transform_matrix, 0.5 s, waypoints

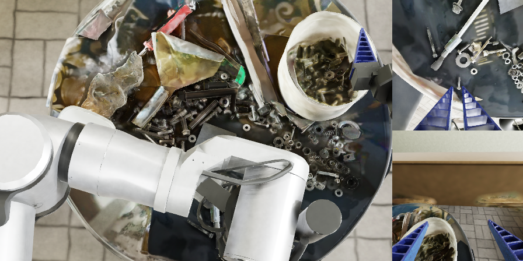R 536 -221 197, 94 15 -29, 15 -99 0, 103. L 248 -45 46, 0 -1 -100, 81 -59 0, 17. Camera 186 36 879, 26 2 -97, 9 -100 0
right matrix: 0.289 0.154 0.945 0.536 0.048 -0.988 0.146 -0.221 0.956 0.003 -0.293 0.197; gripper: 0.103
left matrix: 0.593 0.805 -0.004 0.248 0.805 -0.593 -0.007 -0.045 -0.008 0.000 -1.000 0.046; gripper: 0.017

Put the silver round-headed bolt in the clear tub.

left matrix: 0.591 0.807 -0.003 0.244 0.806 -0.591 -0.006 -0.054 -0.007 0.002 -1.000 0.044
